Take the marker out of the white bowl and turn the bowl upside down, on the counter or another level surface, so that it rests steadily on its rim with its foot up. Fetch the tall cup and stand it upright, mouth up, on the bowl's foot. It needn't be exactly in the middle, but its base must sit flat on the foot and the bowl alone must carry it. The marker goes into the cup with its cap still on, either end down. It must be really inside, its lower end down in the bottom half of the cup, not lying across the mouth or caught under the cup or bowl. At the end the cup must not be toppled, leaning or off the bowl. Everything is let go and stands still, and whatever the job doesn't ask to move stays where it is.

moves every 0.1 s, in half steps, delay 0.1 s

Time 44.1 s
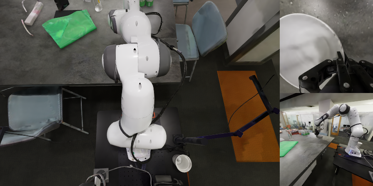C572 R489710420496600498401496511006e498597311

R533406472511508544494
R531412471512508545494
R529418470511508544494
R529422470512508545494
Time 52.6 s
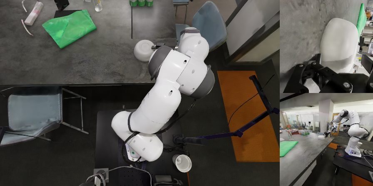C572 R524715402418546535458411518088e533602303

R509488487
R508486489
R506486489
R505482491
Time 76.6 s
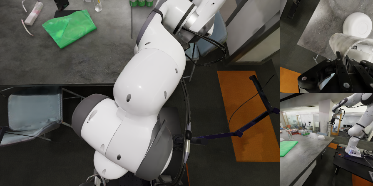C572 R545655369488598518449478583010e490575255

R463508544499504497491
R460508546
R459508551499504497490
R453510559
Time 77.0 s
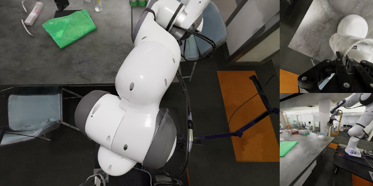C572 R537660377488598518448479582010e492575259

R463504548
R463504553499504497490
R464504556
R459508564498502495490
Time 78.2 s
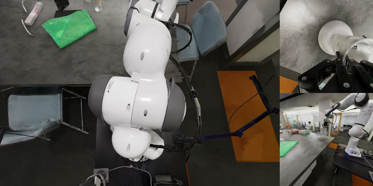C572 R517672396486598517444478580010e498577272

R504482522499506493490
R505482521499506493490
R503480520499506493490
R501480519499506493490
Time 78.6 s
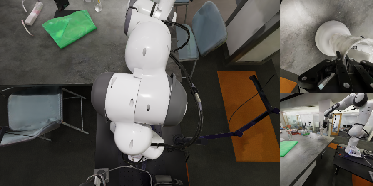C572 R515674399485598517444478580010e499577275

R504480518499506493490
R509476514499506493490
R512476511499506493490
R514474507499506493490
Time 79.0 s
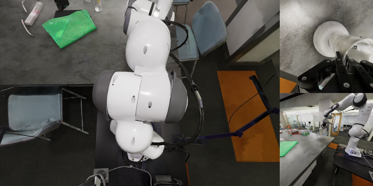C572 R513674400485598516443478580010e500578276

R514472507499506493490
R515472506499506493490
R515472506499506493490
R512476504498504495490
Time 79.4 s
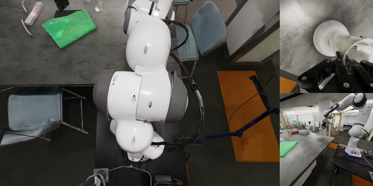C572 R514674401487598517444479580010e500578276

R507482499
R506490494
R505498491
R504500493
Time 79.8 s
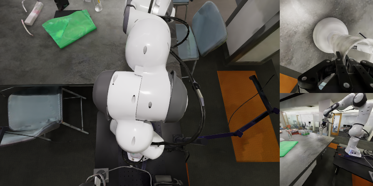C572 R515671402489598517445480581010e500578276

R501502494
hold
hold
hold
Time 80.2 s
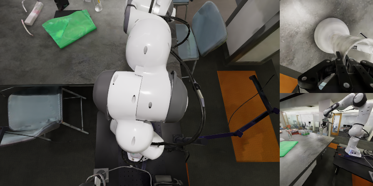C572 R515671401489598516445480581010e500578276

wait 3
R501506498
R501510498502500501490
R503524499
R503534499504500502490
R504534502
R503534506506500501490
R502530508506500501490
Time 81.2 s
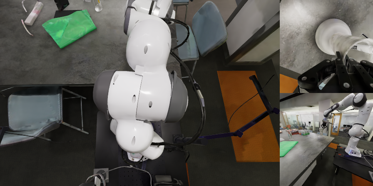C572 R515674400489598515445481581010e500578276

R502530510506498501490
R500528509505498503490
R500528509505498503490
R500524509505498503490
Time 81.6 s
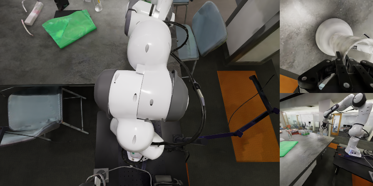C572 R516677400489598516445481582010e500578277

R500522509506498501490
R500520509506498501490
R500516509506498501490
R498512508506498501490
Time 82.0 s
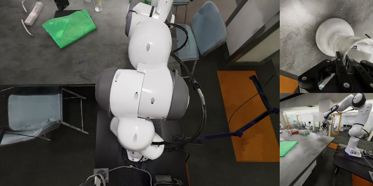C572 R516679400489598516446480582010e501578278

R498512508505498503490
R498510508
R497510505
R496510503
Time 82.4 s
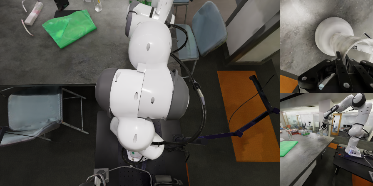C572 R516679401489598517445479581010e501578278

R497508501
R497508501
R496508498
R496508498
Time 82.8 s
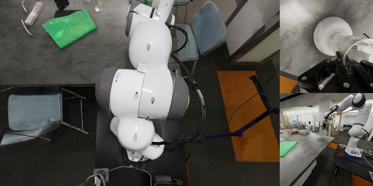C572 R516680402488597519445478581010e501578278

R496508498
R496508498
R496508498
R496508498
R496508498
R496508498498500499521
R496508498498500499521
R496508498498500499520
R500500500500500500512
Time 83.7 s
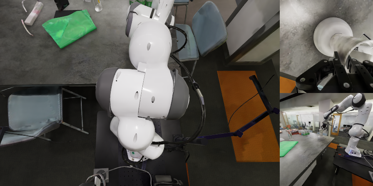C572 R515681401487598518445478581022e501579278

R505490503
R508484502
R506484501
R504486500
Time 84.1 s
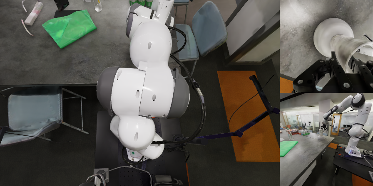C572 R515682401487597518445478581030e501579279

R503488499
R502490496
R500494496
R500498496
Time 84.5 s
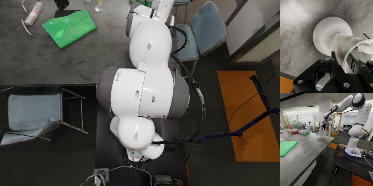C572 R516681402488597519445477580030e501579278

R501492494
R502486492
R504464488
R507444486
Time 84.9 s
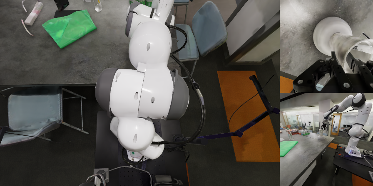C572 R516679402488597519445477580030e501578277

R509422482498500499511
R510410481500500500511
R511398479499500502540
R512392477499500502532
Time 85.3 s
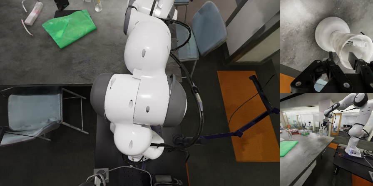C572 R517669400489598518445478581041e498577273

R510410481499498502540
R509430487499498502538
R505462491499498502529
R504486497498498504520
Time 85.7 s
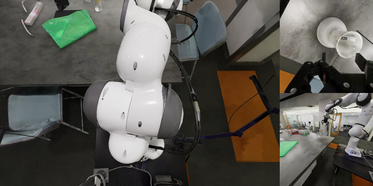C572 R519654397489598519445478581072e496576268

R502500501498498504512
R504506502
R503506504
R503506504
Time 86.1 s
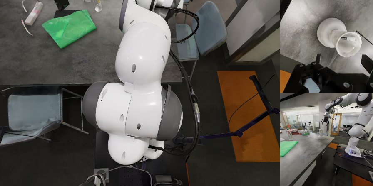C572 R519653396489598518445479581088e495576268

R503504506
R502504505
R501504507
R499502506
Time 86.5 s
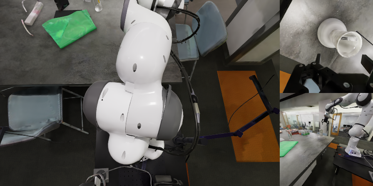C572 R519654396488598518445478581088e496576268

R497502505
hold
hold
hold
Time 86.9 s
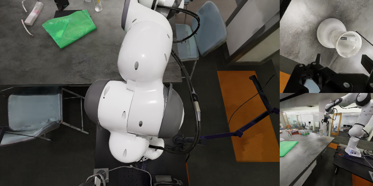C572 R519654397487598518445478580088e496576269

hold
hold
hold
hold
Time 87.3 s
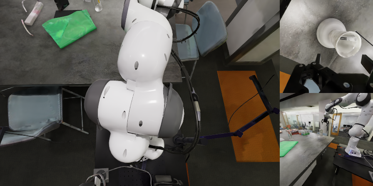C572 R519654397487598518445478580088e496576269

hold
hold
hold
hold
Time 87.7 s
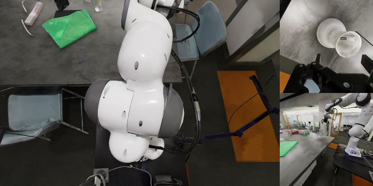C572 R519654397487598518445478580088e496576269

hold
hold
hold
hold
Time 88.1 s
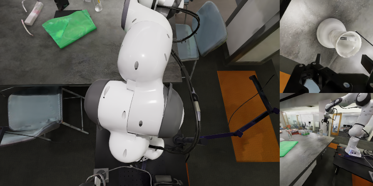C572 R519654397487598518445478580088e496576269

done
